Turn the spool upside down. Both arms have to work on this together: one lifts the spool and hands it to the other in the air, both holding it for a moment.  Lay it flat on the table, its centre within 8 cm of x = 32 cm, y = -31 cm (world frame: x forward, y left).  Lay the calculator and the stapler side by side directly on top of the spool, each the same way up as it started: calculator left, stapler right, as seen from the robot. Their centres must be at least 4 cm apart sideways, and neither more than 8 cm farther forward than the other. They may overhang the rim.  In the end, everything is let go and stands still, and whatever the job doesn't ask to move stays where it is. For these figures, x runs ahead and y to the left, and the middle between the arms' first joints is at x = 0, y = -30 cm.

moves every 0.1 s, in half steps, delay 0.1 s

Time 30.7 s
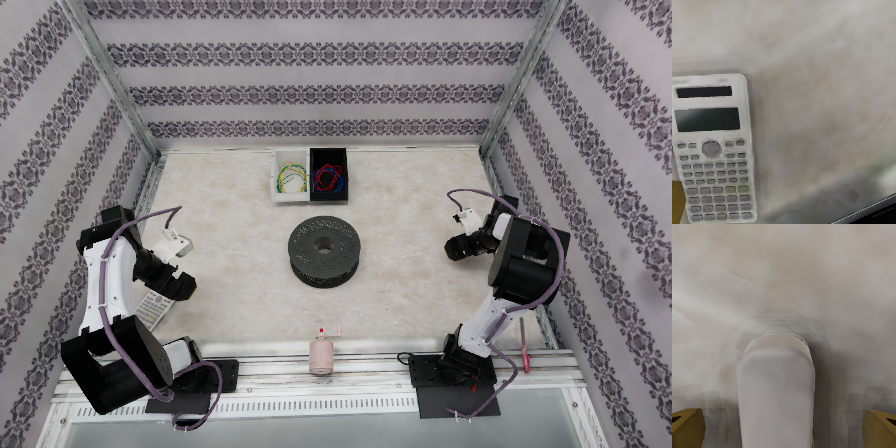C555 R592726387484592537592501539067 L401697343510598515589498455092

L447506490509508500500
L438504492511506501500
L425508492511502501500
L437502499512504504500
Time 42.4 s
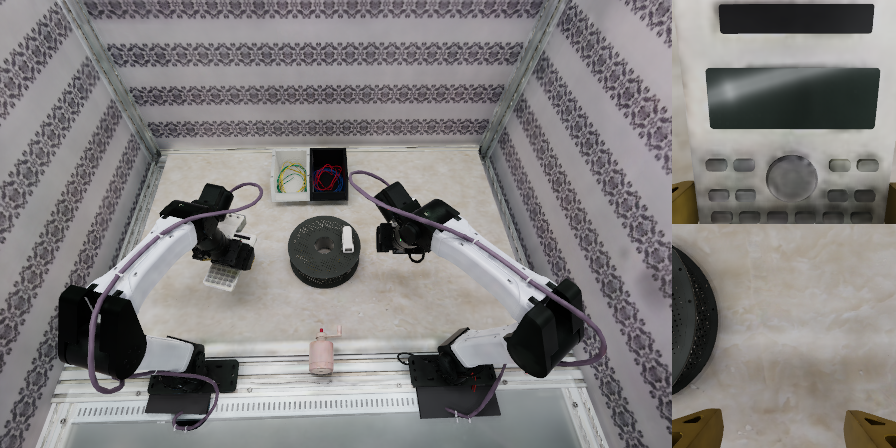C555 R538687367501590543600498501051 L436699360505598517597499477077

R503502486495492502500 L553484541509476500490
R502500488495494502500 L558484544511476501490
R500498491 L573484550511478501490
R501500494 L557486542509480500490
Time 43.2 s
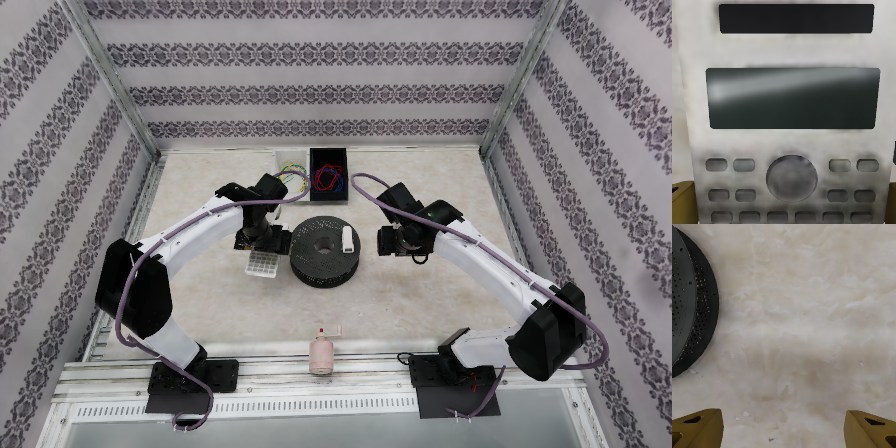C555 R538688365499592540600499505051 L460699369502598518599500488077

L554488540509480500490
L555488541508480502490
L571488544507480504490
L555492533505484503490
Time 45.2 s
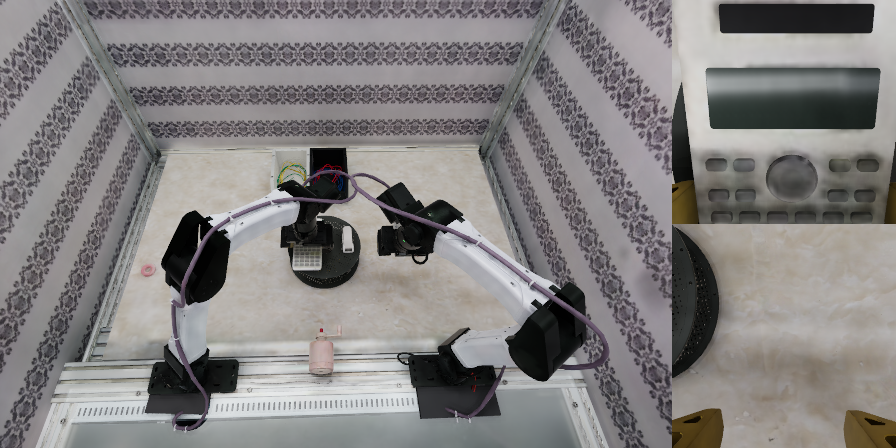C555 R538688365499592540600499505051 L481709377500598518600500502077

L497512514507496504490
L495512513505496503490
L496510512505498503490
L496506507
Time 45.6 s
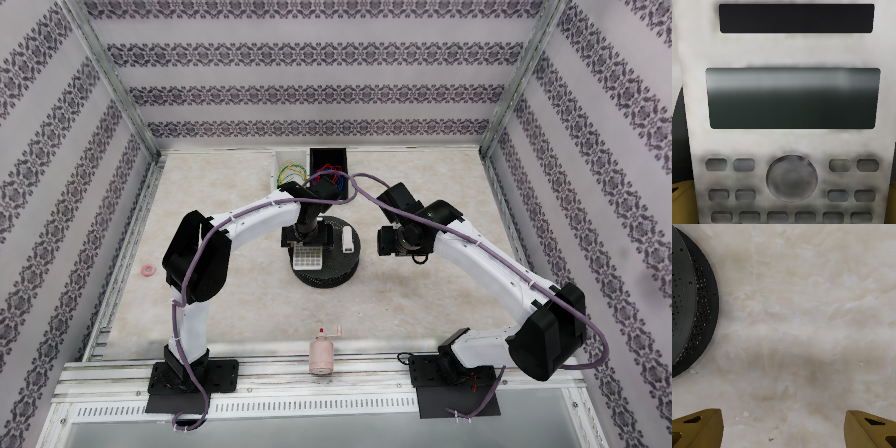C555 R538688365499592540600499505051 L481710378499598520600500502077

L496504503
L497502501
L496502498
L496502498499500502518
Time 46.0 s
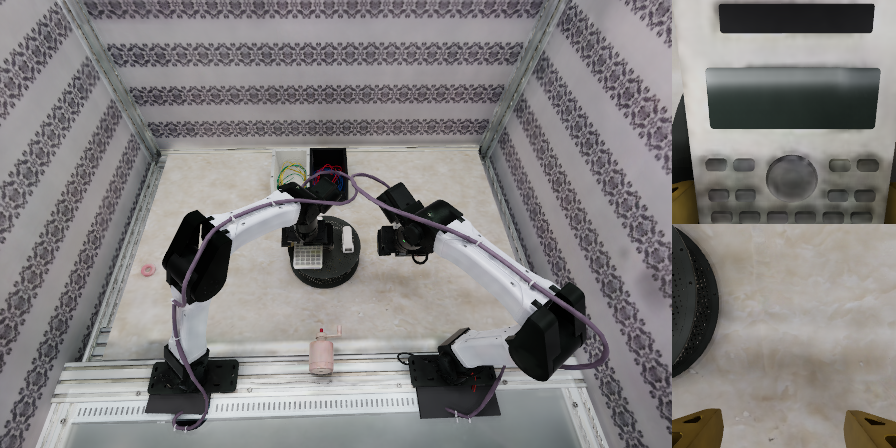C555 R538688365499592540600499505051 L481711379499598522600500503077

L496502498499500502518
L496502498499500502516
hold
hold
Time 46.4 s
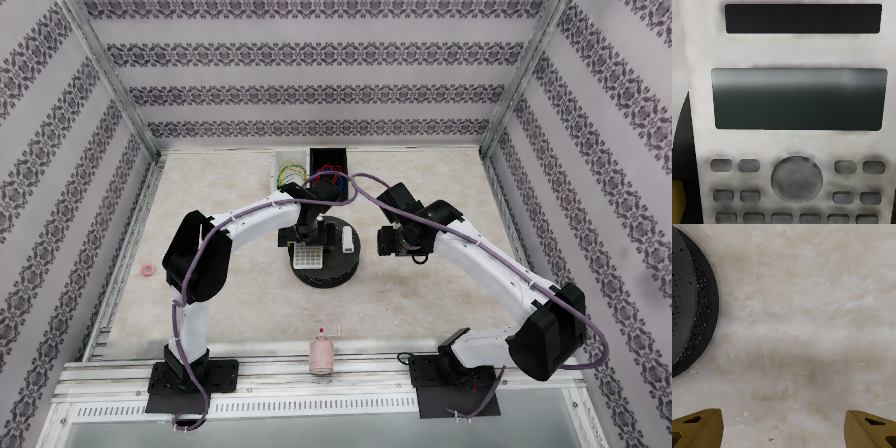C555 R538688365499592540600499505051 L480711379498598522600501503092

hold
L501486498
L500472496
L501434494
L503396490
L485378481
L461382466
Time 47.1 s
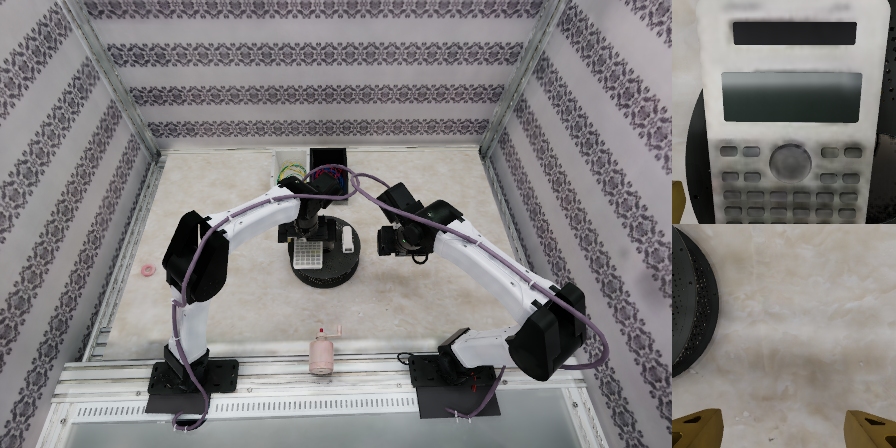C555 R538688365499592540600499505051 L482704380499597523600501503092

L428410448
L411424446
L401440448
L421462461
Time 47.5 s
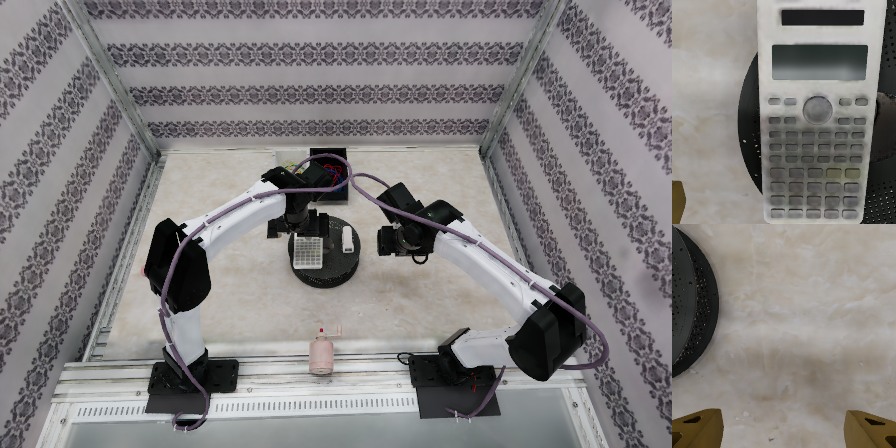C555 R538688365499592540600499505051 L474694375499597523600501503092

L435472465
L444478468
L441476467
L446468474501502494500
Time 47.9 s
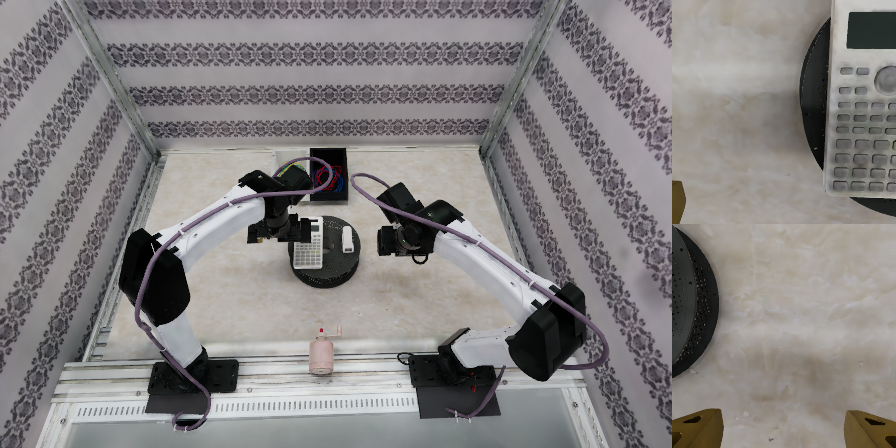C555 R538688365499592540600499505051 L464693370496598521600503504092

L458468478501504494500
L466474478501504494500
L473478479498506495500
L477480479498504495500
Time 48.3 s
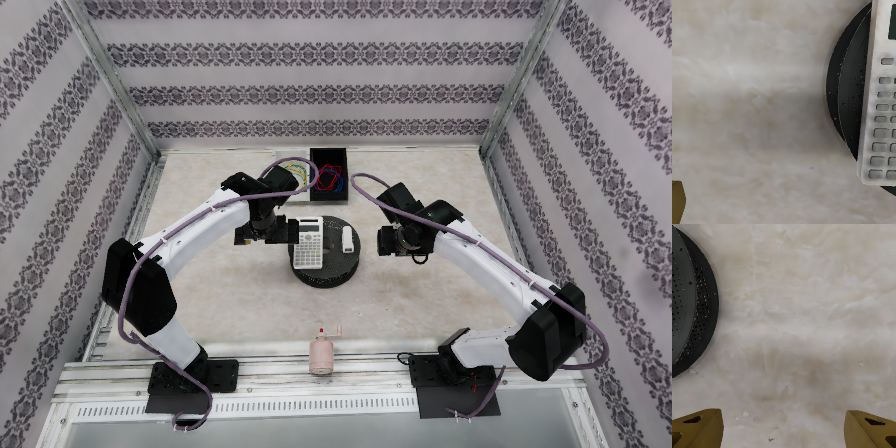C555 R538688365499592540600499505051 L458691368496597522600503505092

L478478482499504493500
L477478479499504493500
L477476479499504493500
L483476482499504493500
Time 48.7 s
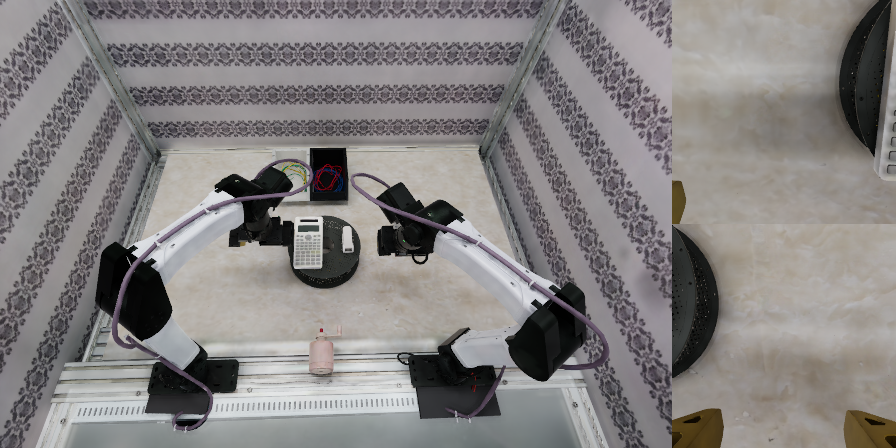C555 R538688365499592540600499505051 L455691367495597522600504504092

L489478483499504493500
L491482482499504493500
L493482483497504492500
L494480486499504493500
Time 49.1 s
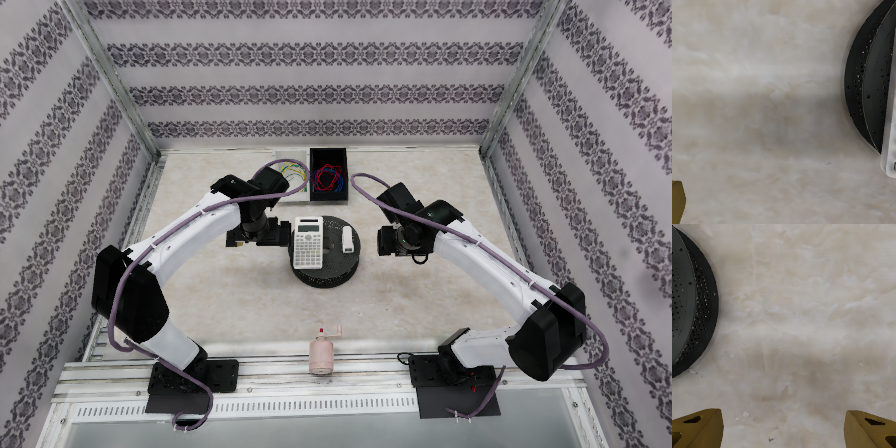C555 R538688365499592540600499505051 L454691367495597522600504504092

L496480486499502493500
L496482486499502493500
L497490489
L497498492
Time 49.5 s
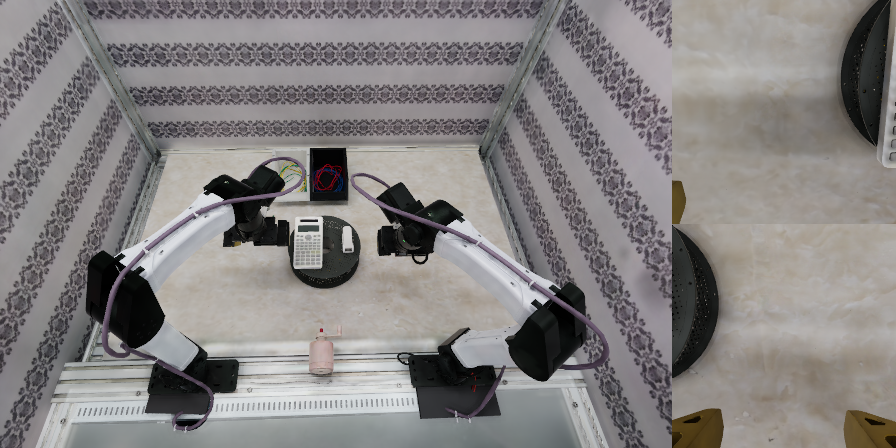C555 R538688365499592540600499505051 L453688366498597523600501503092

L500502496
hold
hold
hold
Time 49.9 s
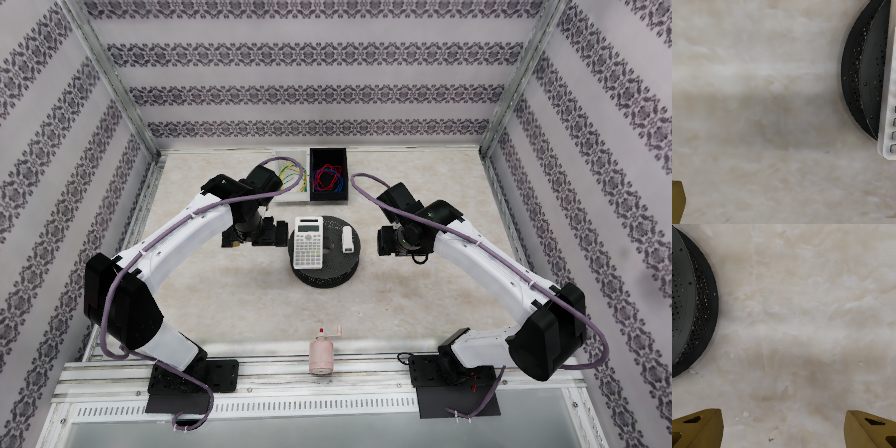C555 R538688365499592540600499505051 L453688365499598522600501503092

hold
hold
hold
hold
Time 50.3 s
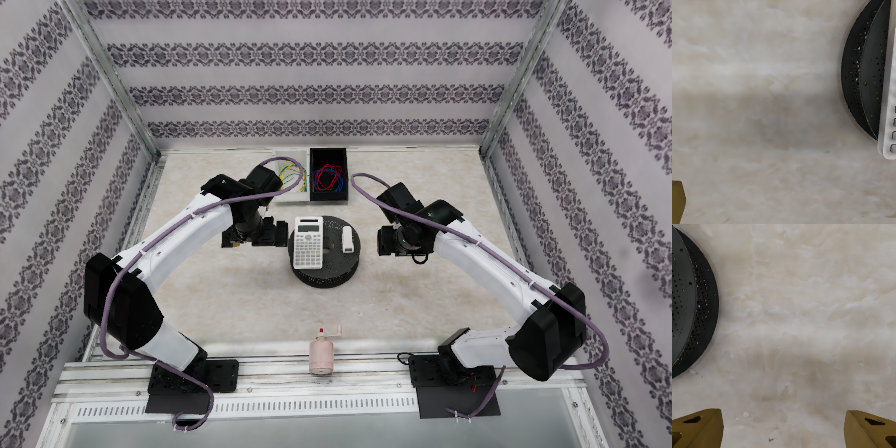C555 R538688365499592540600499505051 L453688365499598522600501503092

hold
hold
hold
hold
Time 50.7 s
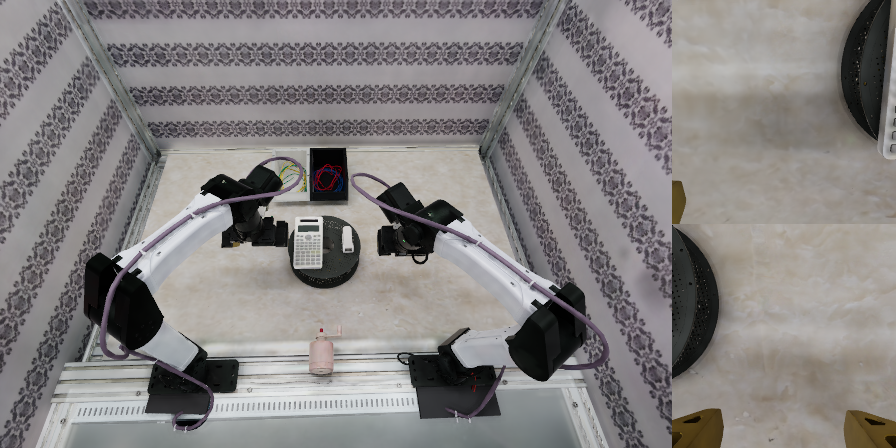C555 R538688365499592540600499505051 L453688365499598522600501503092

hold
hold
hold
